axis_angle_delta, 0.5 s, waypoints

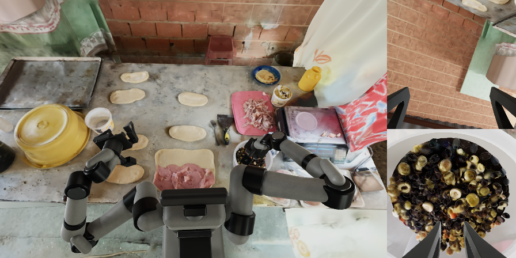R 288 -313 107, 0 0 -100, 71 71 0, 24. L 275 255 445, 94 -1 -34, -11 94 -33, 89. Camera -133 16 1102, 51 -3 -86, -5 -100 1

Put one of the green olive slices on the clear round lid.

right position: 0.3 -0.1 -2.9; rotation: -0.33 -0.93 0.18 0.3; gripper: 2.6
